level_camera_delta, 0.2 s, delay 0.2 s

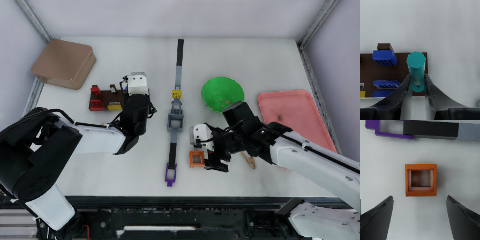R 90 642 197, -70 71 -1, -2 0 100, 67. L -126 640 416, -5 28 96, 100 0 5, 15. Camera 715, 1 90 44, 100 -2 0

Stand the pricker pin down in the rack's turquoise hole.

R500500500500500500501 L502510499501500500485
